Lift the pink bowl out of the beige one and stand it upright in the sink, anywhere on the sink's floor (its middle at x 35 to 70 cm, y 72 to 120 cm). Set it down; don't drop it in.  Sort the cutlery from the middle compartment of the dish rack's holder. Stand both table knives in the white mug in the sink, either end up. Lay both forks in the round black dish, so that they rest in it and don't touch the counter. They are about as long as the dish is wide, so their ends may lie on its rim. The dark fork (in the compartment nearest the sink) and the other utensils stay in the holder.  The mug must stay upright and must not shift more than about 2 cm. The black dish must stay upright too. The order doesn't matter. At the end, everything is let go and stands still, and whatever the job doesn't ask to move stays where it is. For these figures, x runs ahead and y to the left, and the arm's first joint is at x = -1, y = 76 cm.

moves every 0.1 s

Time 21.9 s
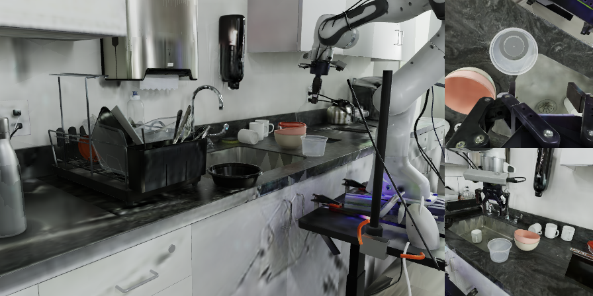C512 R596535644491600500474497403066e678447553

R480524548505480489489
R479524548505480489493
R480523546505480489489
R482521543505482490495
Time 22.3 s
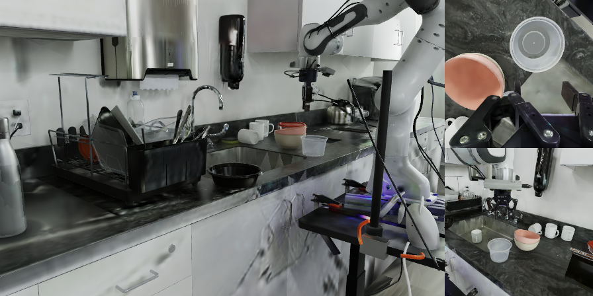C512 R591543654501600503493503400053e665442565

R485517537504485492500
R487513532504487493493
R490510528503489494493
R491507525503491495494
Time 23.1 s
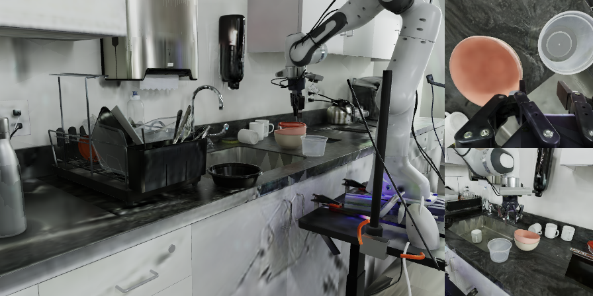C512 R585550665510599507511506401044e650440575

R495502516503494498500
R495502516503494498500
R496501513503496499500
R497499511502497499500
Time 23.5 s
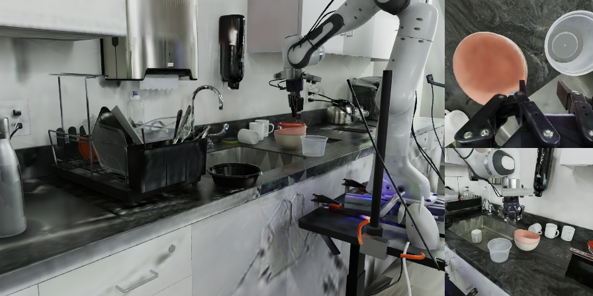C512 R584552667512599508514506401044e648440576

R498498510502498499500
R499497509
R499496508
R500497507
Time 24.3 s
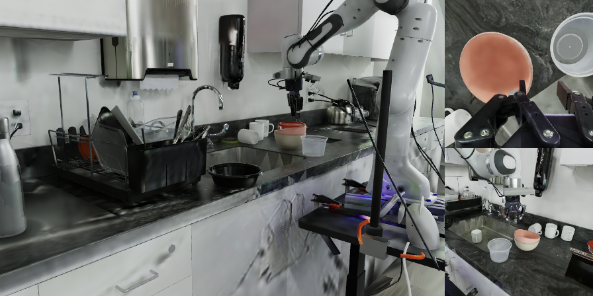C512 R584551669512599510516508402044e647440577

hold
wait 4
R504513503500495501500
R508526506500491502500
R511534506499489502500
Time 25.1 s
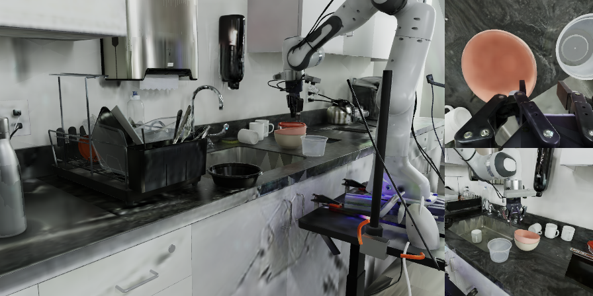C512 R585554671511599511521509403044e646440578

R513536503499489502500
R510535501499493501500
R506534499499496501500
R504530498
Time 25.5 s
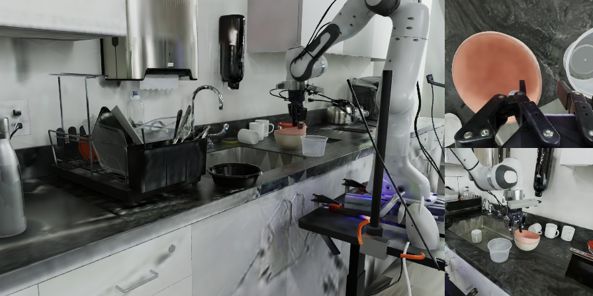C512 R587563672510599512529509405044e643441581

R503527498
R502517498
R501509497
R500503496499501503460
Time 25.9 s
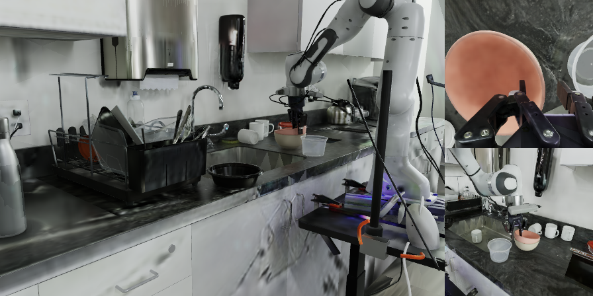C512 R588569673511599513530509405043e639441583

R500501495499501503460
R500500495498501503460
R501501494498502502468
R501501494498502502477
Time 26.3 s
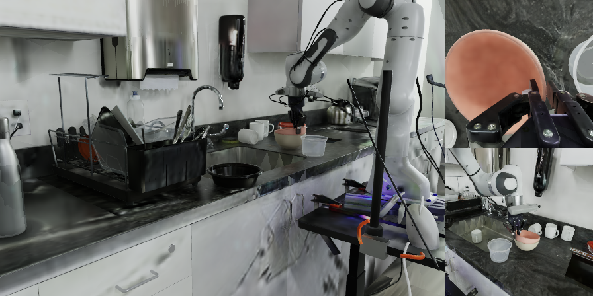C512 R588569673510599513530509405015e639441583

R501501495498501502485
R501500495499501502494
R501499497
R500499497
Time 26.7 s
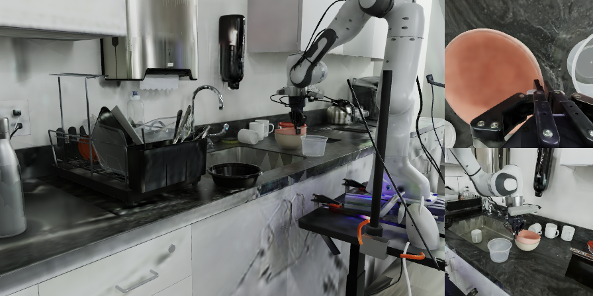C512 R588569673509599511529508405004e639441583

R500499497
R500499497
R499499498
R499499498
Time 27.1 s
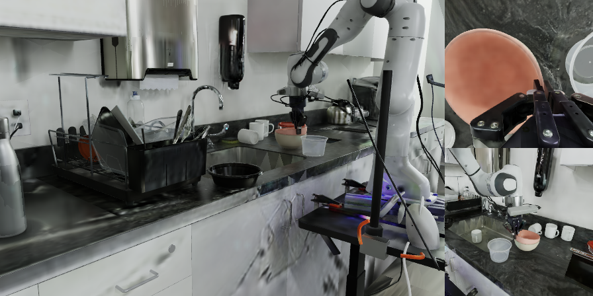C512 R588569672508599511529508405004e640441583

hold
R499487500
R499476501
R500454501
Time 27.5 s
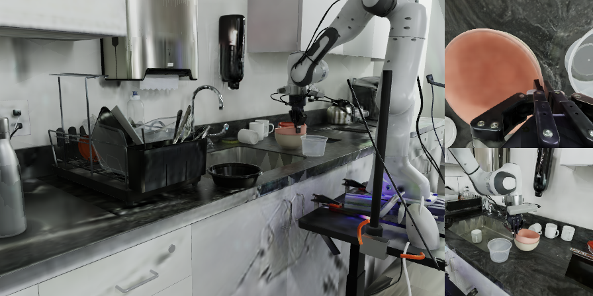C512 R588568672507599511529509405004e641441582

R501435501
R496430493501504499496
R491433484502507499496
R486454473503513499496
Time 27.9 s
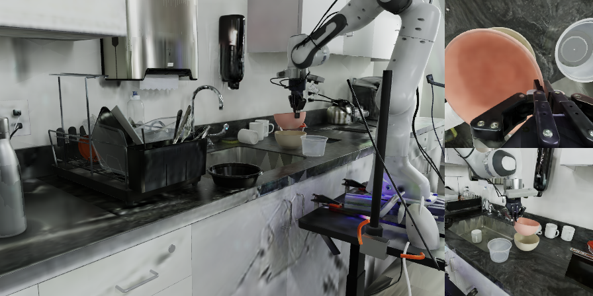C512 R585551670505599511527509404004e650440575

R482473467504517498496
R483488468505518498496
R482498466505519497496
R482501465505520498496
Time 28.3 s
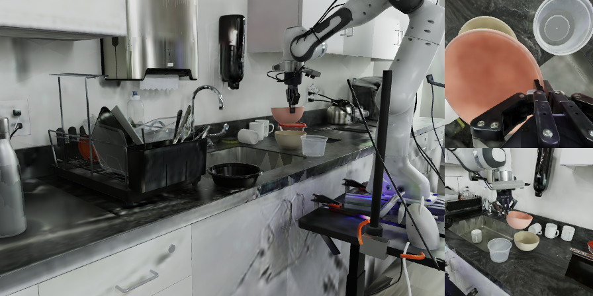C512 R577544658505599513510512401004e655440570

R482500465505520498496
R480498464506520499496
R480497464506521499496
R480497465506520499496
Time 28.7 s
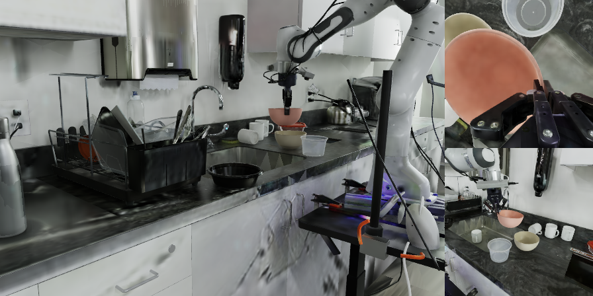C512 R569545646506599515491516402004e655440567

R480499464506521499496
R479502464506521499496
R481503468505520499496
R481507469505520499496
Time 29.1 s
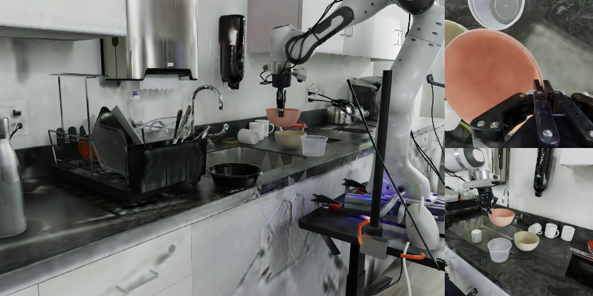C512 R562545635507598518473519406004e654440565

R480511470505522499496
R478520471505518499496
R475528473503514498496
R475531477503509498496
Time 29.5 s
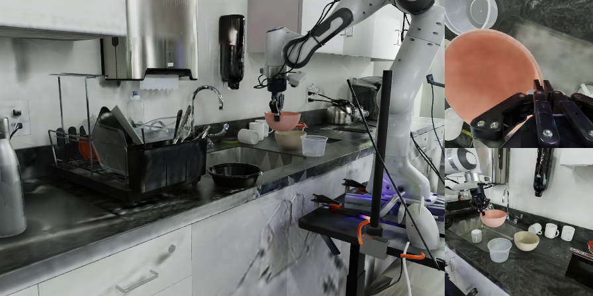C512 R557550624509598520458522412004e651440564

R475537483502506499496
R475542486502504499496
R476544489502503499496
R477547491502502498496
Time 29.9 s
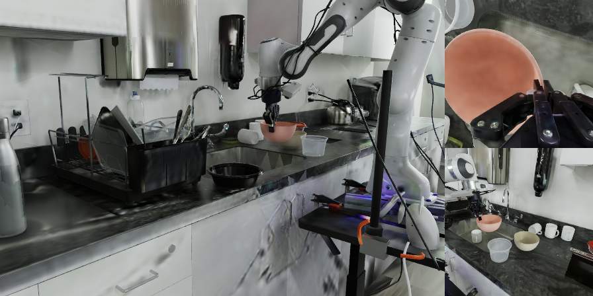C512 R551559619509598519456521413004e644440567

R478549492502502498496
R478549493502502498496
R479550494502501498496
R479551494502501498496
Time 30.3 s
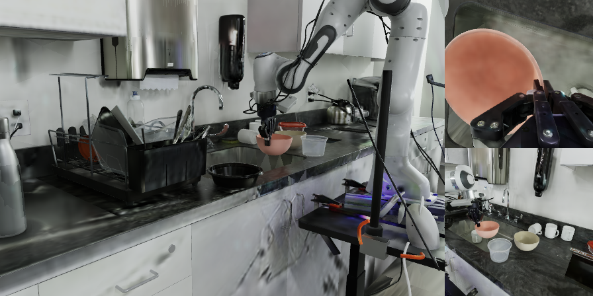C512 R547574615510598519456521413004e632441572

R479550495503501499496
R480551496503501499496
R481553498502501499496
R483552499
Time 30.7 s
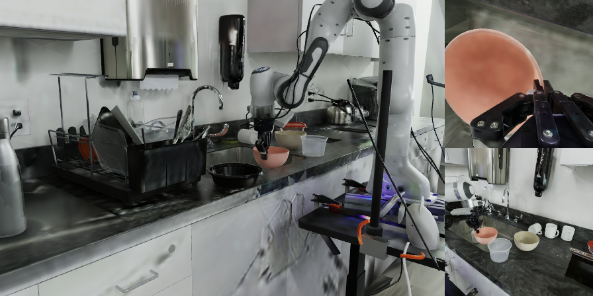C512 R544587613509598519456522413004e622444577

R485553501502502498496
R487551503502502498496
R489547505502501498496
R490541506503501499496
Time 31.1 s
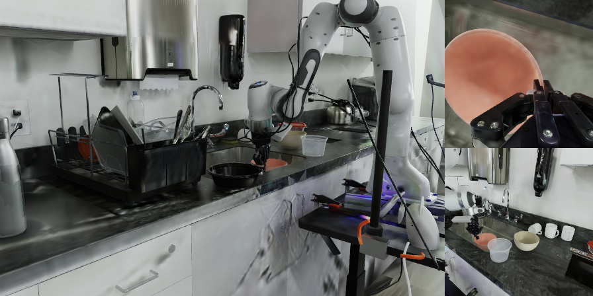C512 R542599612510598519455521413004e612449582

R492531507503501499496
R492526506503501499496
R493522506503501499496
R493520506503501499496
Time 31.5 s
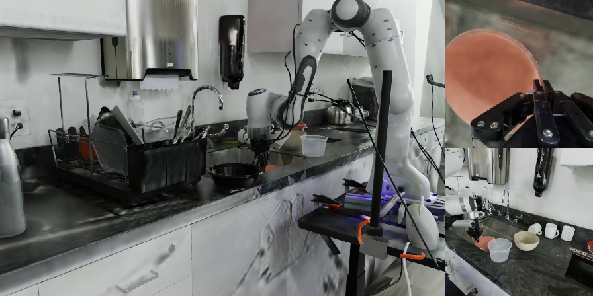C512 R542605612510598518455521413004e607452585

R494520506503501499496
R495519506503501499496
R495519506504500499496
R495519506504500499496
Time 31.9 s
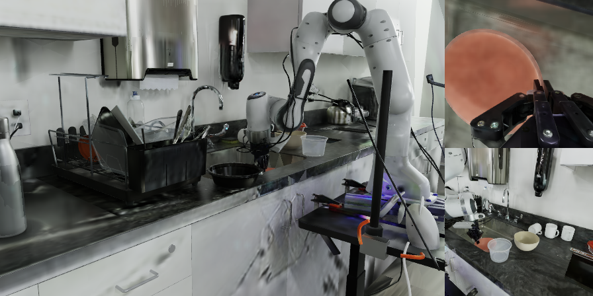C512 R542608612510598518455521413004e605454586

R495518506503500499496
R496515506503501499496
R496512507503501499496
R496510507503501499496
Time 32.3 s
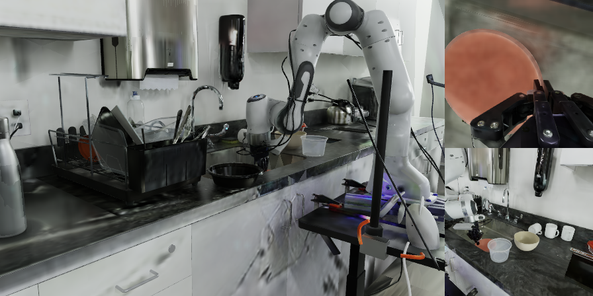C512 R542610612510598518455521413004e603455586

R496508506504500499496
R496508506504500499496
R496508506503501499496
R497508504
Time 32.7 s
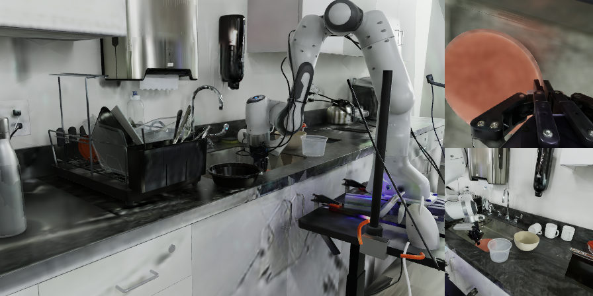C512 R541611613510597520455522414004e602456586

R498506503
R499504503
hold
hold
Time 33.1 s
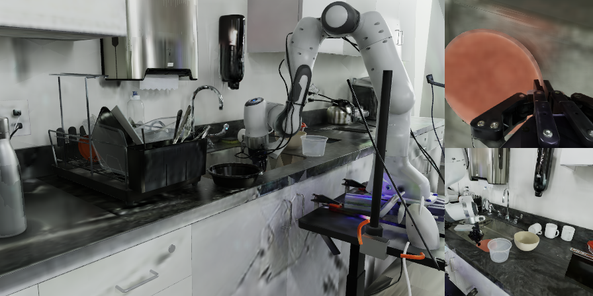C512 R540613613511597521454523414004e600457586

R501498500
R502497499
R502498499
R502498499
R502498499
R502498499
R502498499
R502498499
R502498499
R502498499
R502498499
R502498499
R501498499
R501498499
hold
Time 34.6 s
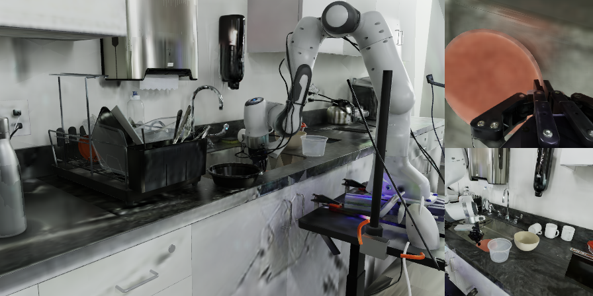C512 R540613613511597521454524414004e601457586

hold
hold
hold
hold
R500500500500500500526
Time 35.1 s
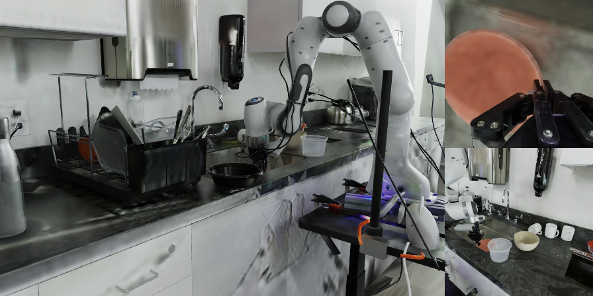C512 R541612613511597521455524414005e601457586

R500500500500500500526
R500500500500500500524
R500501500500500500516
R500501500500500500508
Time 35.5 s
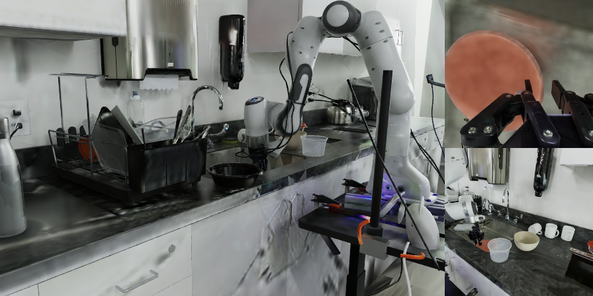C512 R541612613511597521454524414030e601456586

hold
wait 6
R497478495
R494456490
R487437481498500501500
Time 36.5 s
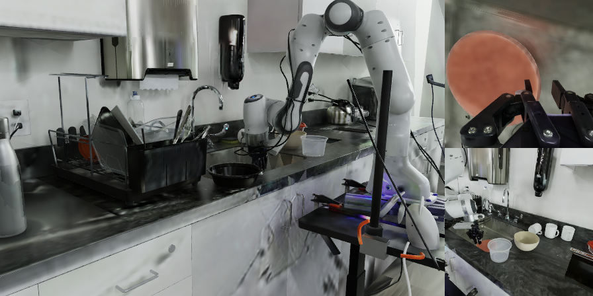C512 R540610612512597521454524415030e602455585

R483425474495500502500
R479426467491501504500
R476431463488501505500
R472438461486502506500
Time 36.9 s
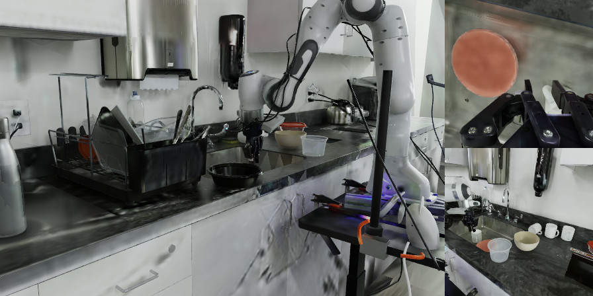C512 R532586601508599514450516415030e616447577

R469442461485502506500
R466444461485502506500
R464445460485501506500
R462445459485501506500
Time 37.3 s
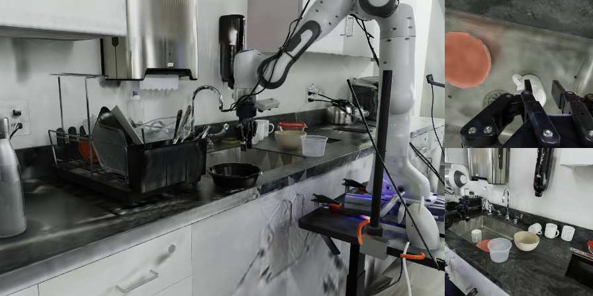C512 R523570588502600501446502416030e623444573

R461445458484501506500
R460444457484502507500
R459444457484502507500
R459444457484501507500
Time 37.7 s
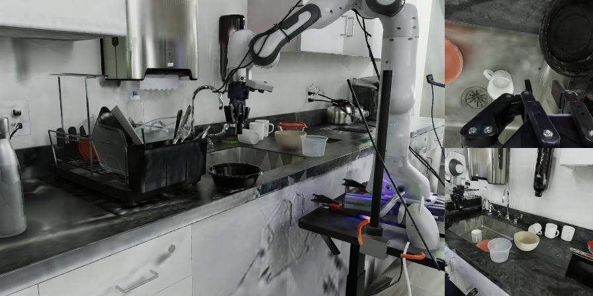C512 R512553575496599488443487419030e625443570

R459443456484501507500
R459443456483501507500
R458443456483502507500
R457446456484502507500
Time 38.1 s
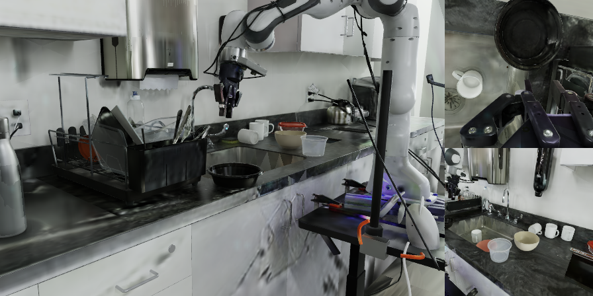C512 R502536562489596474442472423030e625443569

R456448456484503507500
R456460458485503506500
R456471461486503505500
R457481465487503504500
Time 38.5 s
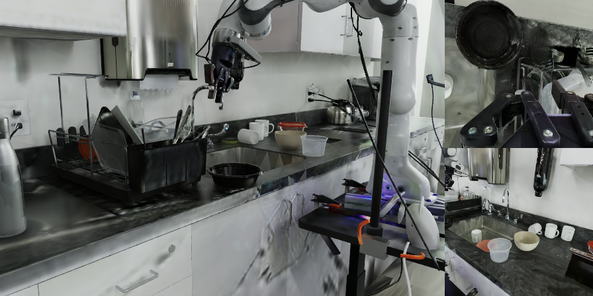C512 R494523550482591464443460428030e624443569

R456490467488503503500
R456495469489503503500
R457497472490503503500
R459499476491503504500
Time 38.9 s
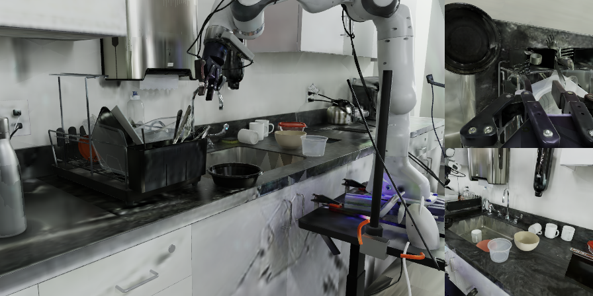C512 R486521541481588457443454432030e618445570

R466499484493503503500
R469500487494503503500
R471499489494503503500
R472499489494503503500
